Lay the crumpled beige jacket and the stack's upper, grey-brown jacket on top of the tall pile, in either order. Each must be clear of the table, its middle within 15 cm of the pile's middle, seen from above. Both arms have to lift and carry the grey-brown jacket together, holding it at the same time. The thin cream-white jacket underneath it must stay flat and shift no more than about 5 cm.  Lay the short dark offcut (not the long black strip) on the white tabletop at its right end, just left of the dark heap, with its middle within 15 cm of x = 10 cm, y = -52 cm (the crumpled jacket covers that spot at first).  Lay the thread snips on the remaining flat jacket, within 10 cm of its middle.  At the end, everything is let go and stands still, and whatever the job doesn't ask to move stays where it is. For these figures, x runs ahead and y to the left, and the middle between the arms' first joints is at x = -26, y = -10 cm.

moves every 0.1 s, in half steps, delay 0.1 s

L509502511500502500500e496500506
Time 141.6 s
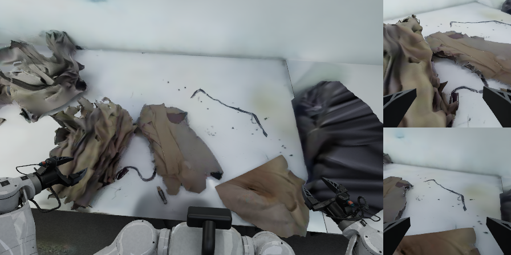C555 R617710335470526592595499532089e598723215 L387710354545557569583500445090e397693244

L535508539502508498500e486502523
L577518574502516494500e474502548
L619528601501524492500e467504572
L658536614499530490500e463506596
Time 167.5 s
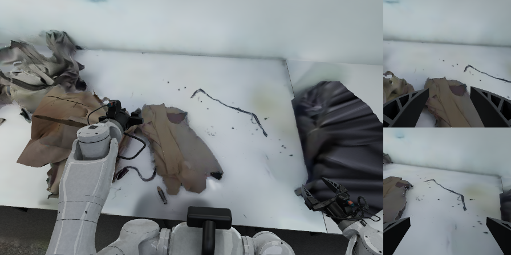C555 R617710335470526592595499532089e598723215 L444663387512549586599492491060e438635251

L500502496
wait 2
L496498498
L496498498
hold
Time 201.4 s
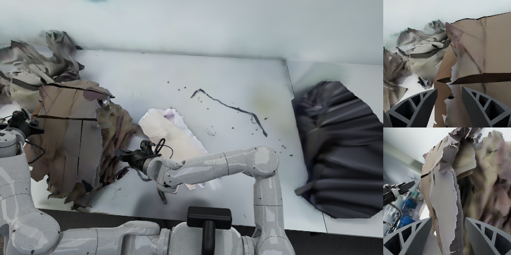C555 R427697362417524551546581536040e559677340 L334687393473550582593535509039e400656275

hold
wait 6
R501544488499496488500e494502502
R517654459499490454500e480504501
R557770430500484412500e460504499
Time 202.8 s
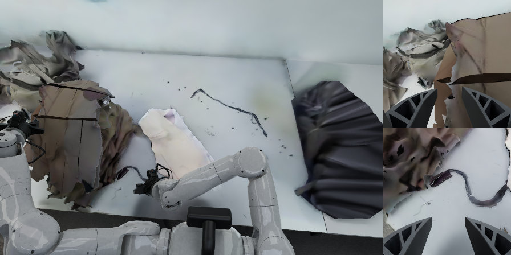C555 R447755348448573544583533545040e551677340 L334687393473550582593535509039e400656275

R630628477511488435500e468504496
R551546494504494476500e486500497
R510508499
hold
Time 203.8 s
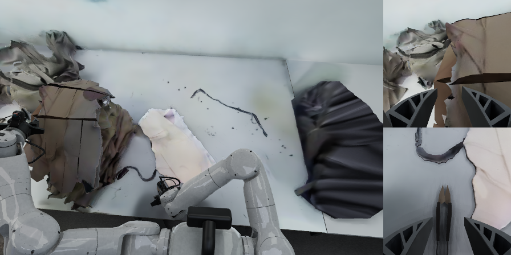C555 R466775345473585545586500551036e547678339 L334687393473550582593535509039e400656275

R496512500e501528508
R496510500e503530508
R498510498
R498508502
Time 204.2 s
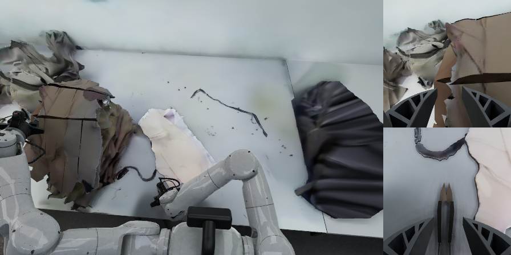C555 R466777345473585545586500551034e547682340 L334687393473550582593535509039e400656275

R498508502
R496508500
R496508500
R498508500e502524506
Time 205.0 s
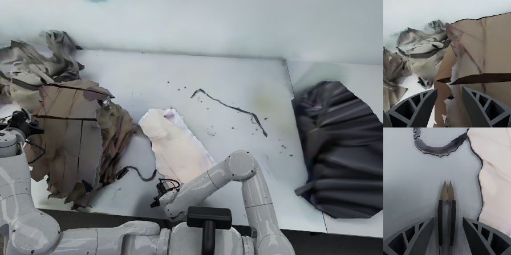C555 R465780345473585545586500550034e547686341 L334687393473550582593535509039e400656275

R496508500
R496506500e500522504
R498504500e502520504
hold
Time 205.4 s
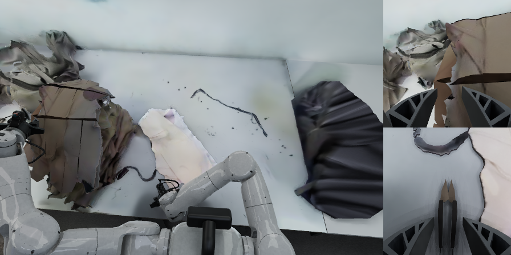C555 R465781345473585546586500551034e547688341 L334687393473550582593535509039e400656275

hold
hold
R498500500502502500494
R500500500502502500494
R498500498500500500488
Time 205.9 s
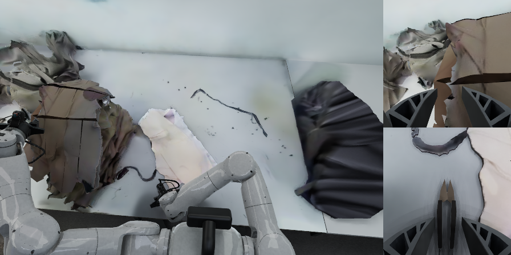C555 R465781345473585546587500550031e547689341 L334687393473550582593535509039e400656275

R500500500500500500488
R500500500500500500488
R500498500500500500489e508516503
R500498500500500500491e508518505
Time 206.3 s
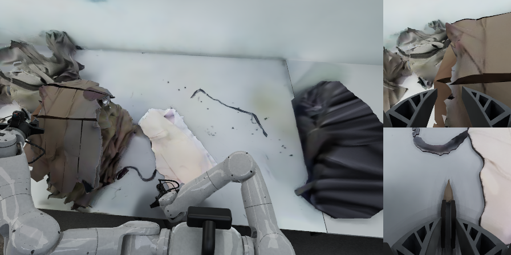C555 R465781345473585546587500550015e547689341 L334687393473550582593535509039e400656275

R500500498498500500492
R500488500500500500495
R500474502500500500495
R500468502500500500504
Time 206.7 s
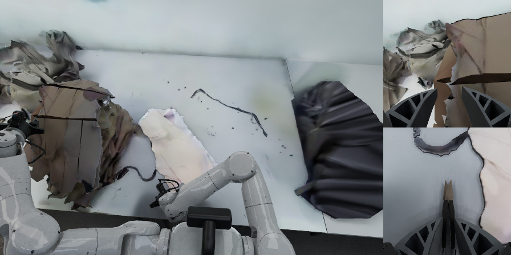C555 R465780345473585546587500550013e548690342 L334687393473550582593535509039e400656275

R500468502
R500468500
R500472502
R502484502
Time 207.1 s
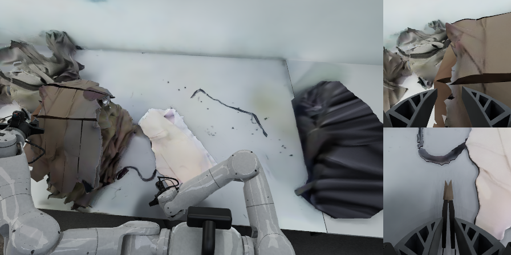C555 R465774345473585545587501550014e549687342 L334687393473550582593535509039e400656275

R502494502
hold
hold
hold
R499500508e500504500
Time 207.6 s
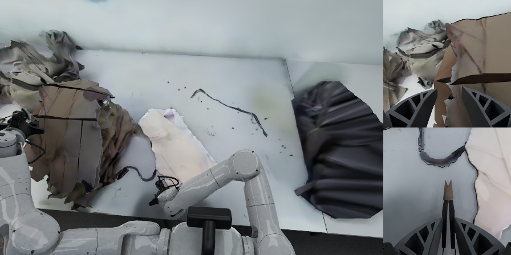C555 R465773345473585546587501550014e550686342 L334687393473550582593535509039e400656275

R494502528502502500500e500506502
R488506559502506500500e500508502
R486508587502510500500e500512502
R488508609502512502500e500514502
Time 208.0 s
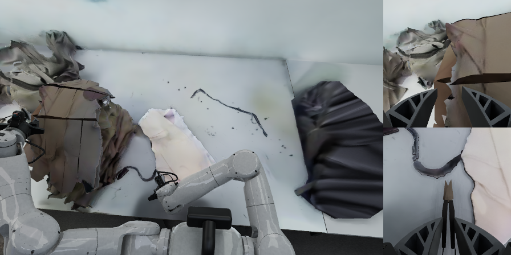C555 R463773353475585547588500548014e550687342 L334687393473550582593535509039e400656275

R495508626500512502500e500514502
R508510641500514500500e500516502
R523508648502518500500e500516502
R536506647502518498500e500516502
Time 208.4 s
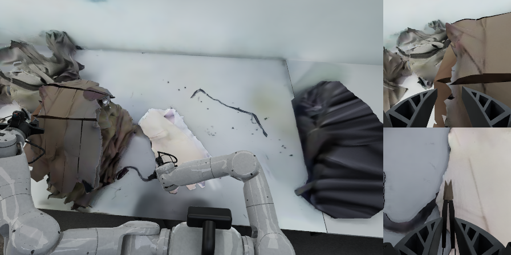C555 R463775378478584549591501541014e550690342 L334687393473550582593535509039e400656275

R544504638500516498500e498516502
R551502626500514500500e500516502
R554500608500514500500e500514502
R554500588500514500500e500512500
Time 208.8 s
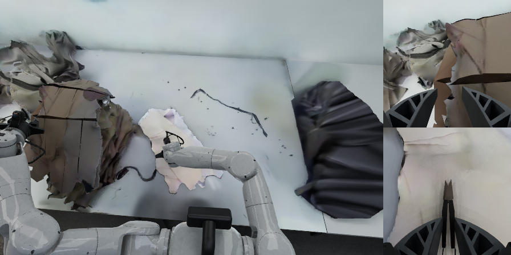C555 R471775405483584551595500531014e549692342 L334687393473550582593535509039e400656275

R543500565500510500500e500510500
R527502536e500508500
R513502515e498504500
R504504502
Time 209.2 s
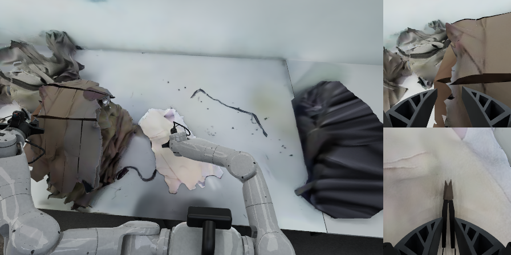C555 R478774416486584552597501526014e550694343 L334687393473550582593535509039e400656275

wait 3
R502504500
R500508500
R500510500
R500508500
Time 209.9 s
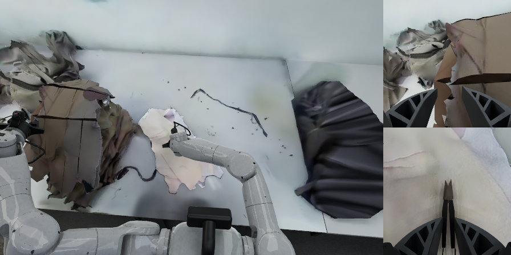C555 R478776416486584552597500526014e549694343 L334687393473550582593535509039e400656275

R500508500
R500508500
R500508500
R500508500
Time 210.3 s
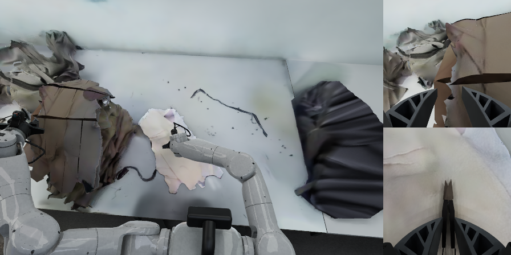C555 R478777416486585551597500526014e549695343 L334687393473550582593535509039e400656275

R500508500
R500508500
R500506502
R500508502
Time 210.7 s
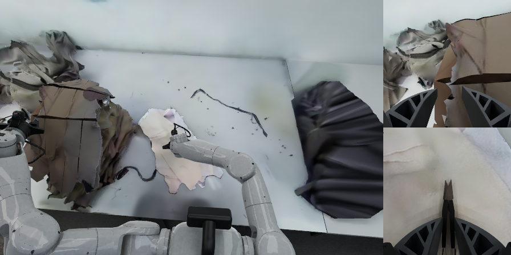C555 R478779416486585551597500526014e549696343 L334687393473550582593535509039e400656275

R500506500
hold
Re502512500
Re502512500
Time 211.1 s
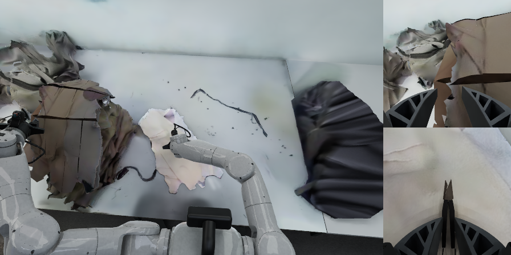C555 R478779416486584552597500526014e549696343 L334687393473550582593535509039e400656275

hold
hold
R500500500498500498527
R500500500498500498527
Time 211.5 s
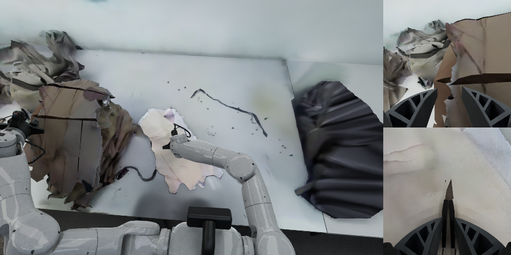C555 R478779416486585551597500526018e549697343 L334687393473550582593535509039e400656275

R498498500500500500517
R500496502
R502484502
R502474502
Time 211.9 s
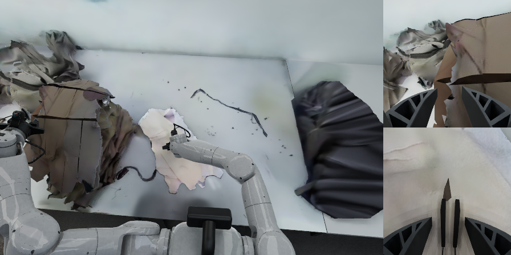C555 R478779416486585551597500526039e549697343 L334687393473550582593535509039e400656275

R500468502
R500468500
R500468500
R500472500
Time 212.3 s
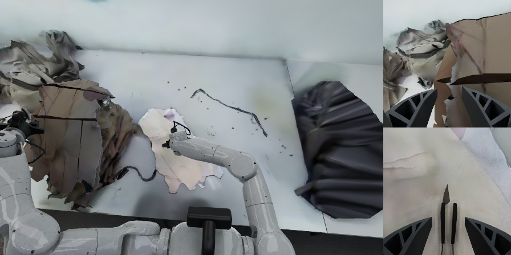C555 R478773416486585551597500526039e550695343 L334687393473550582593535509039e400656275

R500484500
R500494500
hold
hold
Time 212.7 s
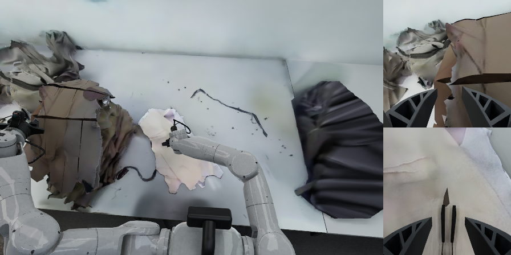C555 R478771416486585551597500526039e549693342 L334687393473550582593535509039e400656275

R438506463506484500500e478504496
R305522366520442505500e435512487
R329524373514448507500e445512488
R307528308511436509500e433514481
R332510325517442513500e439512480
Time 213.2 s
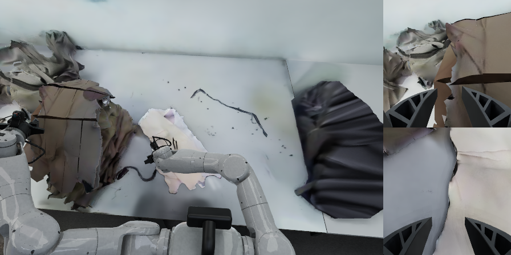C555 R450773396467578553585499553039e541695341 L334687393473550582593535509039e400656275

R381518349501458508500e453510485
R478504468500492502500
R504500506
hold
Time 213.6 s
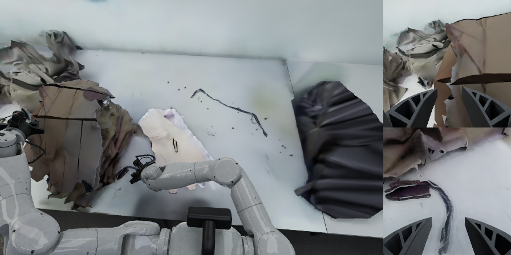C555 R432775376453574547571500571039e535696338 L334687393473550582593535509039e400656275

hold
R500506502
R500510502
R498514498
R496514496e504528502
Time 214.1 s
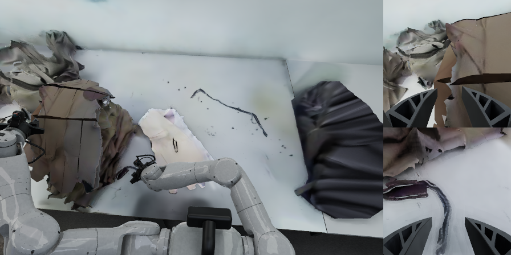C555 R432776376453574548571500570039e535697338 L334687393473550582593535509039e400656275

R496512498e506532502
R498510498
R500508500
R500508500
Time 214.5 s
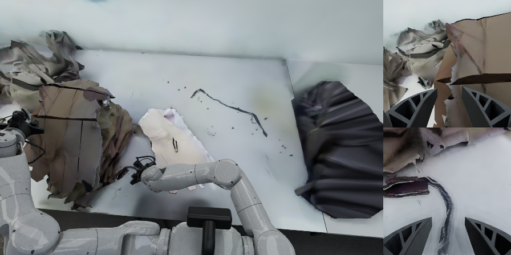C555 R432778376453574547571500570039e535701339 L334687393473550582593535509039e400656275

R500508500
R498508500e506526500
R498510498e506532500
R500510498
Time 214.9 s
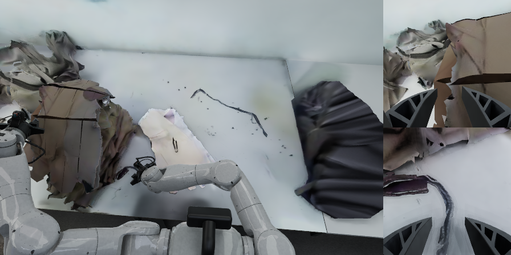C555 R432780376453574548571499571039e535703339 L334687393473550582593535509039e400656275

R500508500
R498508500
R498508500
R498508498e504524498
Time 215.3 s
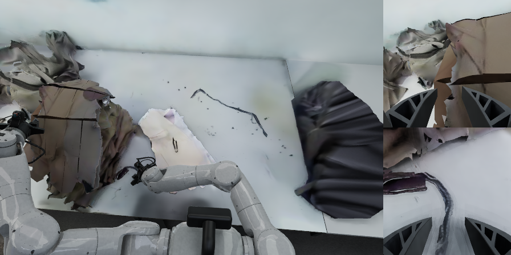C555 R432781376453574548571500570039e536706339 L334687393473550582593535509039e400656275

R498508498e506526498
R498506498
hold
hold
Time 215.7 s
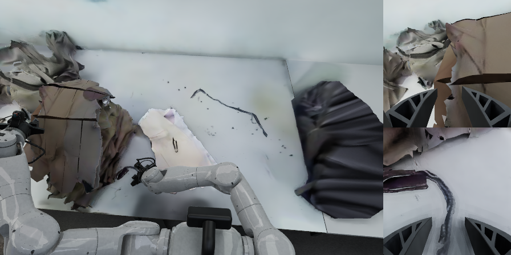C555 R432782376453574548571500570039e536709338 L334687393473550582593535509039e400656275

hold
hold
R500500498500500500460
R500500498500500500460
R500500498500500500475
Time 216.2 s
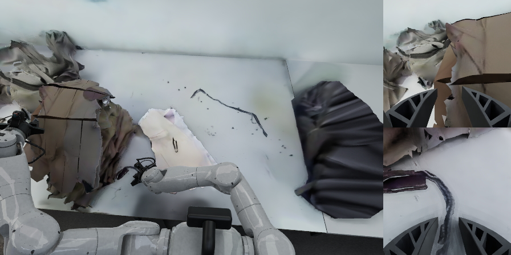C555 R432782376453574548571500570018e536709338 L334687393473550582593535509039e400656275

R500500500500500500489
R500500500500500500489e504516498
R500500500500500500489e506520498
hold
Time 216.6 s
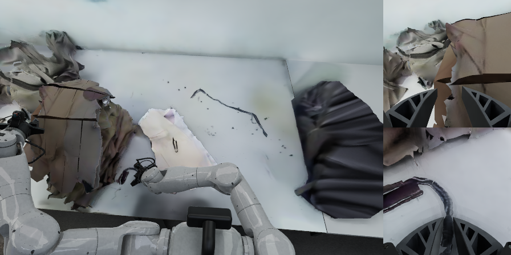C555 R431782376453574548571500570012e537710338 L334687393473550582593535509039e400656275

hold
hold
hold
hold
R508490507e508496503
